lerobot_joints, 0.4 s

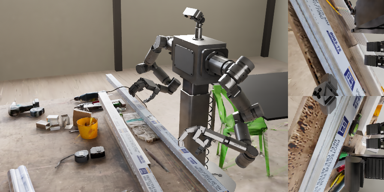R joints -78 52 -28 -98 -116 107 95, 251 -326 79, 60 7 -79, -79 19 -58, 79, tips -59 -49 146, -82 -139 145, -59 -159 143, -6 -90 64. L joints -47 -100 -148 95 -144 -101 -44, 248 438 78, 51 -4 -86, 86 4 51, 77, tips -58 70 137, -73 154 129, -53 184 130, -11 105 32. Camera 943 1678 861, -32 -88 -34, -94 34 0
{"right_j1.pos": -78.1, "right_j2.pos": 51.6, "right_j3.pos": -28.2, "right_j4.pos": -98.0, "right_j5.pos": -115.8, "right_j6.pos": 106.7, "right_j7.pos": 95.4, "right_grip.pos": 63, "right_thumb_x.pos": -58.6, "right_thumb_y.pos": -48.9, "right_thumb_z.pos": 146.3, "right_index_x.pos": -82.2, "right_index_y.pos": -138.7, "right_index_z.pos": 145.2, "right_middle_x.pos": -58.6, "right_middle_y.pos": -158.5, "right_middle_z.pos": 143.1, "right_ring_x.pos": -5.6, "right_ring_y.pos": -90.1, "right_ring_z.pos": 63.8, "left_j1.pos": -47.1, "left_j2.pos": -100.2, "left_j3.pos": -148.4, "left_j4.pos": 95.3, "left_j5.pos": -144.3, "left_j6.pos": -101.1, "left_j7.pos": -44.2, "left_grip.pos": 60, "left_thumb_x.pos": -58.0, "left_thumb_y.pos": 69.5, "left_thumb_z.pos": 137.5, "left_index_x.pos": -73.2, "left_index_y.pos": 154.2, "left_index_z.pos": 129.5, "left_middle_x.pos": -53.0, "left_middle_y.pos": 183.5, "left_middle_z.pos": 129.8, "left_ring_x.pos": -11.1, "left_ring_y.pos": 104.9, "left_ring_z.pos": 32.4}

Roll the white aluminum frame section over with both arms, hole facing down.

{"right_j1.pos": -73.1, "right_j2.pos": 45.2, "right_j3.pos": -31.0, "right_j4.pos": -115.3, "right_j5.pos": -108.7, "right_j6.pos": 99.8, "right_j7.pos": 91.6, "right_grip.pos": 69, "right_thumb_x.pos": -58.6, "right_thumb_y.pos": -47.8, "right_thumb_z.pos": 146.7, "right_index_x.pos": -84.0, "right_index_y.pos": -141.5, "right_index_z.pos": 145.8, "right_middle_x.pos": -60.3, "right_middle_y.pos": -161.5, "right_middle_z.pos": 143.6, "right_ring_x.pos": -5.6, "right_ring_y.pos": -90.0, "right_ring_z.pos": 63.8, "left_j1.pos": -40.8, "left_j2.pos": -100.2, "left_j3.pos": -150.3, "left_j4.pos": 111.0, "left_j5.pos": -143.1, "left_j6.pos": -87.8, "left_j7.pos": -55.5, "left_grip.pos": 66, "left_thumb_x.pos": -58.1, "left_thumb_y.pos": 68.5, "left_thumb_z.pos": 138.1, "left_index_x.pos": -74.8, "left_index_y.pos": 157.2, "left_index_z.pos": 129.9, "left_middle_x.pos": -54.6, "left_middle_y.pos": 186.6, "left_middle_z.pos": 129.5, "left_ring_x.pos": -11.1, "left_ring_y.pos": 104.9, "left_ring_z.pos": 32.3}
